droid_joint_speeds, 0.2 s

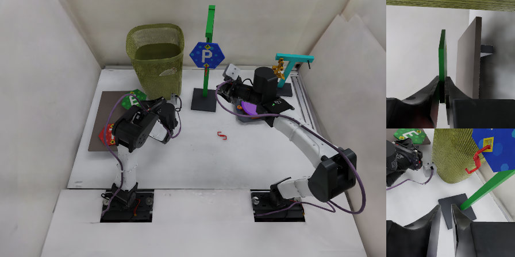R joints 24 77 65 -1 -32 -26, 356 -55 296, 52 83 -21, 84 -45 31, 16. L joints -28 120 46 72 -65 80, 426 271 116, 79 61 -2, 7 -13 -99, 6. Camera -190 44 943, 50 -1 -87, -1 -100 0

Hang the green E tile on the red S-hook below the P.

[0.20, -0.04, 0.09, -0.33, 0.43, 0.30, 0.81, -0.30, -0.36, -0.23, -0.34, 0.01, -0.55, 1.00]
